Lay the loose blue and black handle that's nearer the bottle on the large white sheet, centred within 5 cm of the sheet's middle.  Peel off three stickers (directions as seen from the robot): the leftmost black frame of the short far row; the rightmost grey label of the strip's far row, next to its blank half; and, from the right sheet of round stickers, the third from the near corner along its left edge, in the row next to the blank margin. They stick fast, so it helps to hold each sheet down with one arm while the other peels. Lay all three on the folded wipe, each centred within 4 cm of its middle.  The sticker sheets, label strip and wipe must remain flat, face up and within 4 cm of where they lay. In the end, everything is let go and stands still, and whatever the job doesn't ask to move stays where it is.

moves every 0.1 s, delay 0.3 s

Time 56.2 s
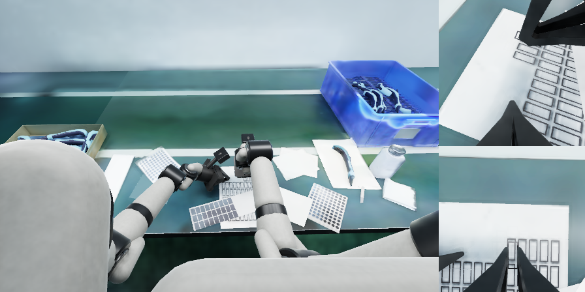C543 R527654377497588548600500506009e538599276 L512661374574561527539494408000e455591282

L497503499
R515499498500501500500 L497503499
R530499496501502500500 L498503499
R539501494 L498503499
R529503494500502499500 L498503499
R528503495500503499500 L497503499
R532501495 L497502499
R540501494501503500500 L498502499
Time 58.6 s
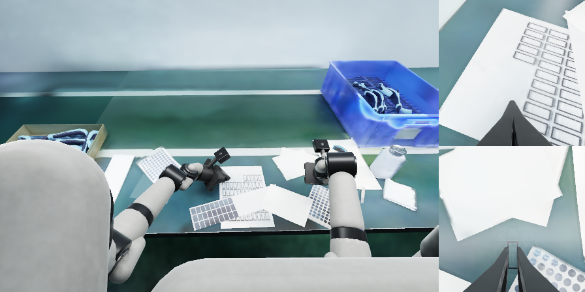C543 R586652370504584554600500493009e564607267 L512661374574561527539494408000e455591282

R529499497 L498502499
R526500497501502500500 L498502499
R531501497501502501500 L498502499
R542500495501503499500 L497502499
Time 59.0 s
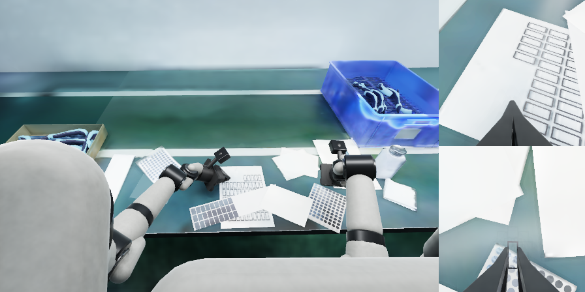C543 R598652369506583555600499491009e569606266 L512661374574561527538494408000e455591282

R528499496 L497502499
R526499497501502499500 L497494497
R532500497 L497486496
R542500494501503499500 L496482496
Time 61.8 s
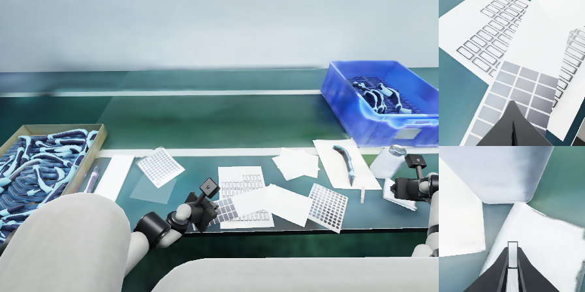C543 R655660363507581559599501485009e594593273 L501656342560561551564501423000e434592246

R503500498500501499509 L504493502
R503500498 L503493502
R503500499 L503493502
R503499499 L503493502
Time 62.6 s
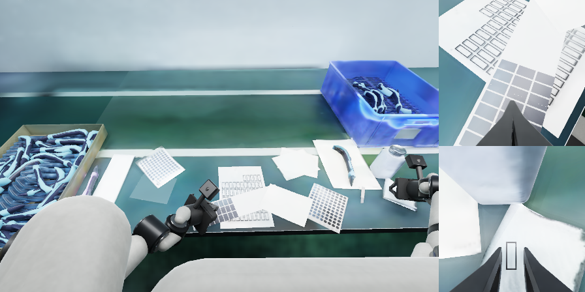C543 R656660363508581559599501485021e594593274 L502656341561560552565501424000e434592245

hold
hold
hold
hold
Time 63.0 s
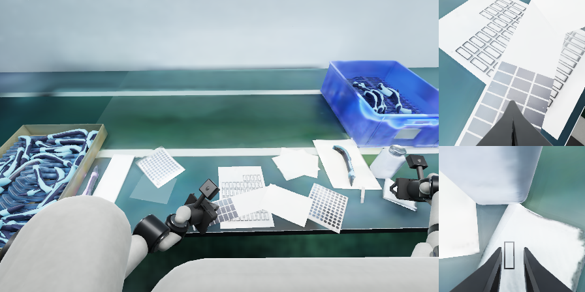C543 R656660363509581559599501484021e594593273 L502655341561560552565501424000e434592245

R498485499
R496471499
R481475501500499500507
R468489498499499501507
R469501495
R464506497499499502508
R463503498499499500507
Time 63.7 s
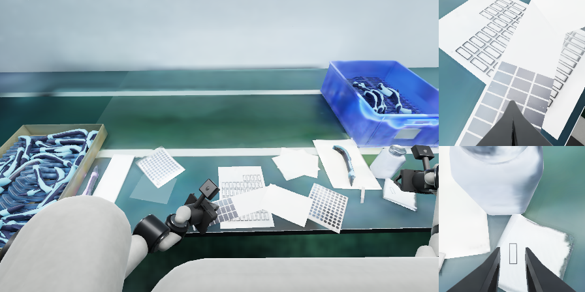C543 R652649363511580560599499484027e592596270 L502655341561560552565501424000e434592245

R458502499
R472503499
R474503498
R468501498499498500500
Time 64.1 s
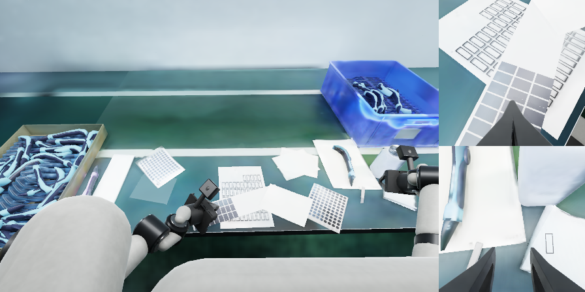C543 R638650362510580559599500485033e586601265 L502655341561560552565501424000e434592245

R458500499499497501500
R473503498
R475502498
R468500498499498500500
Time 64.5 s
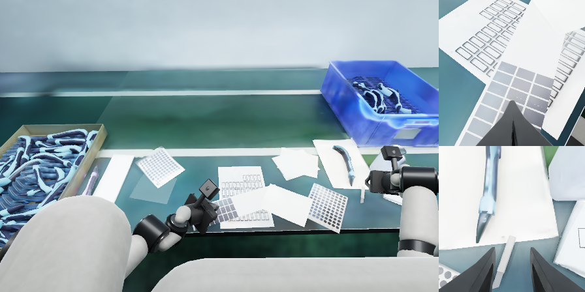C543 R627650362508581559599500487033e581605262 L502655341561560552565501424000e434592245

R457500499500497501500
R459501498499497501500
R461501497
R461499498499498500500
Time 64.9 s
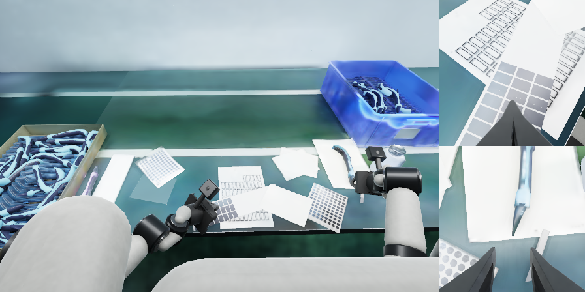C543 R615650362507581559599500489033e576607259 L502655341561559552565501424000e434592245

R475499498
R476500498500498501500
R470499497
R458500498499498501500
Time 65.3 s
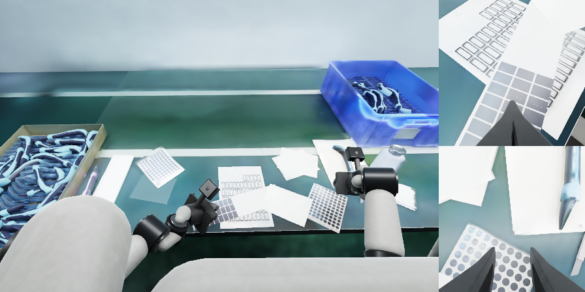C543 R601651361505581558600500492033e570609257 L502655341561560552565501424000e434592245

R474500498
R477498498500499500500
R470497498500498500500
R457500498499497502500
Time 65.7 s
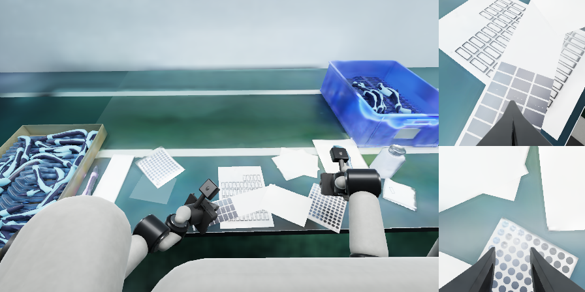C543 R590651360503582557600500494033e566610255 L502655341561560552565501424000e434592245

R461499498498496500500
R461498498498493500500
R462498498498492500500
R479498498499496500500
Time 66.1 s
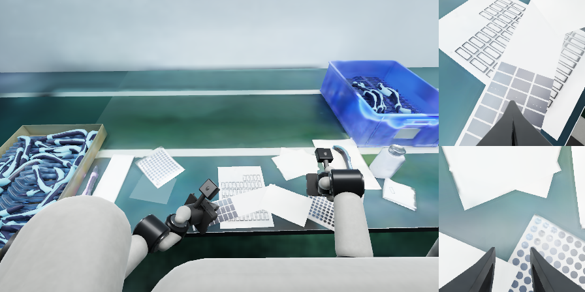C543 R577651360502583556600499497033e562610254 L502655341561559552565501424000e434592245

R478498497499495500500
R470498497498493500500
R460498497498491500500
R479499498499495499500
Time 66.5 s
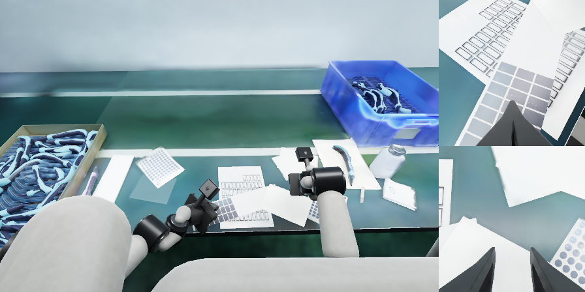C543 R566650360498583555600499505033e560610254 L502655341561559552565501424000e434592245

R479500499498495499500
R471499499498493499500
R460497499498491500500
R478498499499496500500
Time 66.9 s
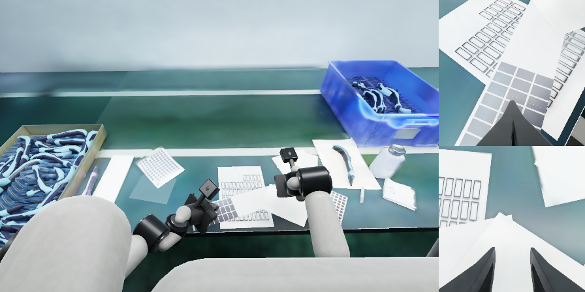C543 R555651358493585553599499514033e560610254 L502655341561559552565501424000e434592245

R478498499498496500500 L500504501
R469498499498493500500e501497509 L500509503
R459497499498491500500e500496512 L501513503
R477497500499495500500 L502508501
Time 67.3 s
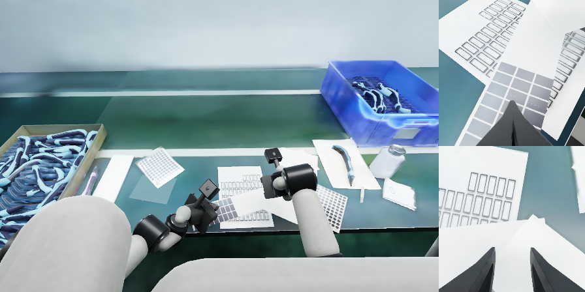C543 R544651357490586550597499522033e560609256 L502655341561559552565501424000e434592245

R477498499498495500500 L502503501
R468499498498493500500 L501503500
R462497499499491501500 L500506499
R476497500499495500500 L501504498
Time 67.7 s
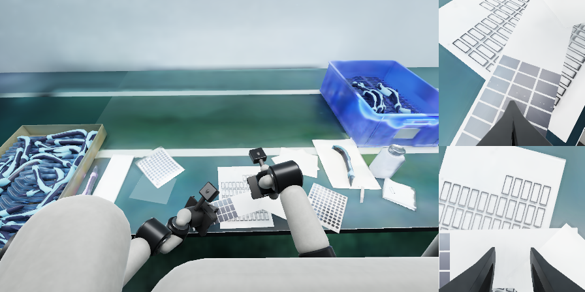C543 R533651357486587547595499531033e559608259 L502659342561559553566501425000e436593245

R484501497 L501504498
R484504493500498500500 L501503498
R484506492 L501504498
R488508492 L501504498
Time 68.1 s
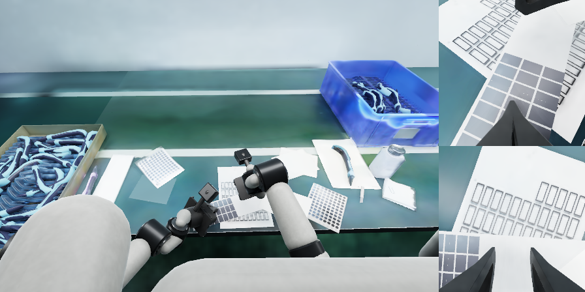C543 R522651356483588544593499538033e557608261 L501661342560559553566501425000e436594245

R489505494 L500504498
R490503495 L500504497
R491503495 L500504497
R491503495 L499505498
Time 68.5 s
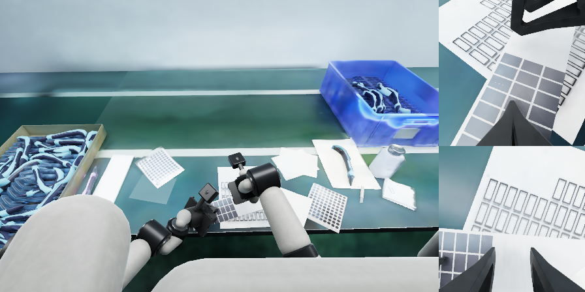C543 R518654354482588544592499539033e555608260 L501661342561559554566501424000e437594245

R490502495 L499505498
R491502495 L499504498
R494501496 L499504498
R496500498 L499504498
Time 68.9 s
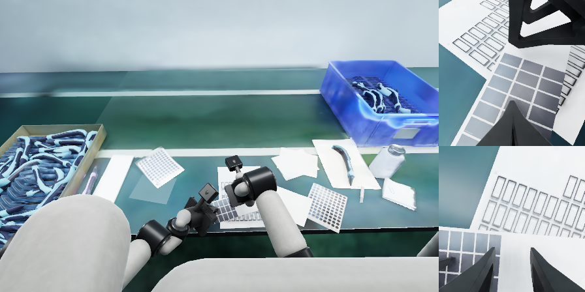C543 R516655353482588544592499539033e553608259 L501661343561558554565501424000e437594245

R496499499 L499503498
R496498499 L499503498
R497498499 L499503498
R497498499 L499503498
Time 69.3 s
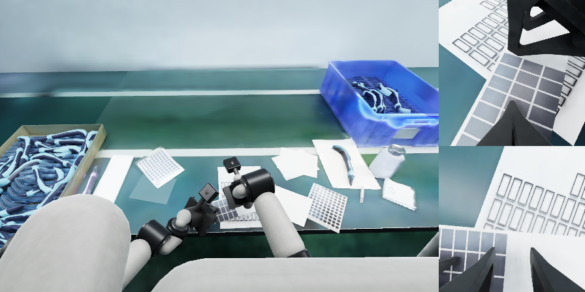C543 R515656352482588544592500539033e553608258 L502661343561558554565501424000e437594245

R498499499 L499503498
R498499499 L499503498
L499503498
L499503498
L499503498
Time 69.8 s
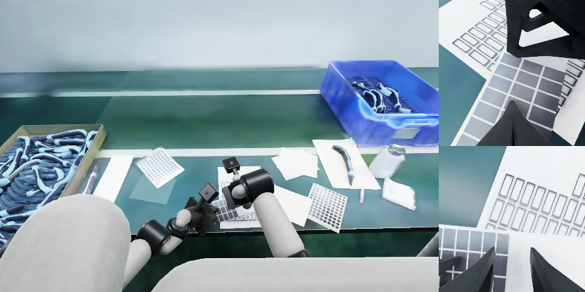C543 R515656352482588544592500539034e553608258 L502661343561558554565502424000e437594245

L499503498
L499503498
R495505502495497498500 L499503498
R490511503491495496500 L499503498
R491508505493495497500 L499503498
R493504506497497500500 L499503498
R497508502 L498503498
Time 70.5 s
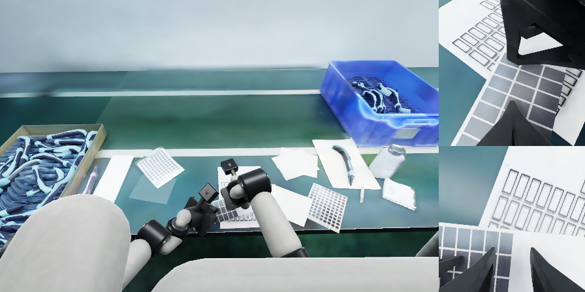C543 R513660351484591537591499542034e552607261 L502661343561558554565502424000e437594245

R499509500 L499503498
R500504501 L499503498
R500503501 L499503498
R501502501499500500495 L498503498
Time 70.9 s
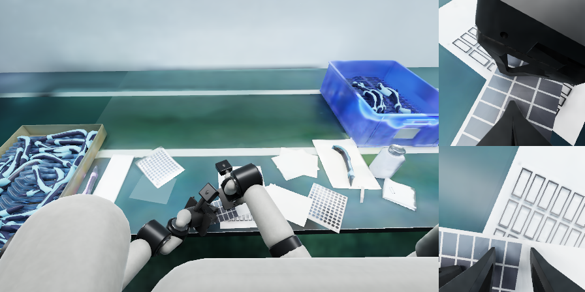C543 R511662352484593534589499545034e551606265 L502661343561558554565502424000e437594245

R501502501499500500495 L499503498
R501503499499500500492 L499503498
R501503499499500501492 L499503498
R502502500499500500492 L499503498
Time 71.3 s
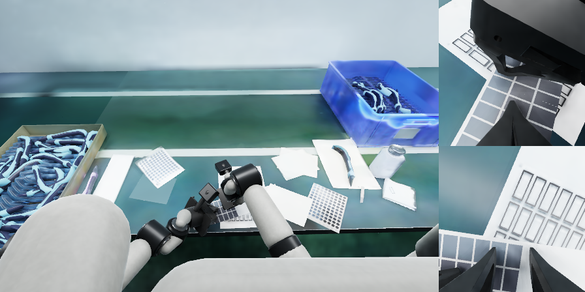C543 R511662352484593534589499545029e551606266 L502661343561558554565502424000e437594245

R501501500499500500492 L499503498
R501501499500500500492 L498503498
R500500499500500500493 L498503498
R500499499500500500495 L499503498
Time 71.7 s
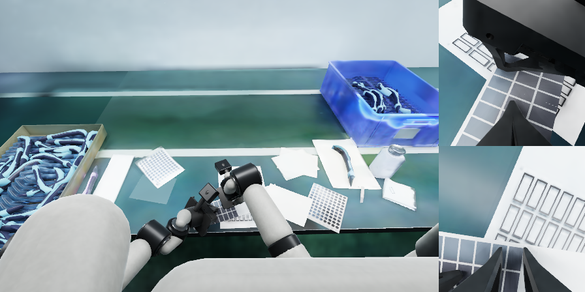C543 R511662353483592534589500545017e551606266 L502661343561558554565502424000e437594245

R500499499500500500495 L499503498
L499503498
R499499500500500500506 L498503498
L498503498
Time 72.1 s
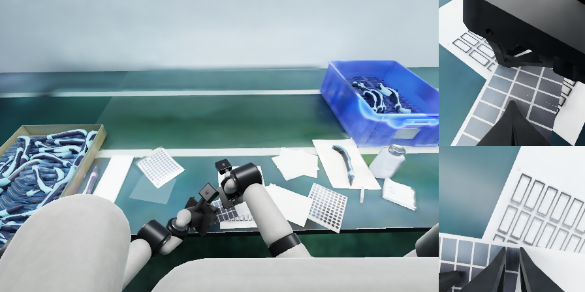C543 R511662353483592534590500544013e551606266 L502661343561558554565502424000e437594245

R500496500 L499503498
R500494501 L499503498
R502489503 L498503498
R503484505 L499503498
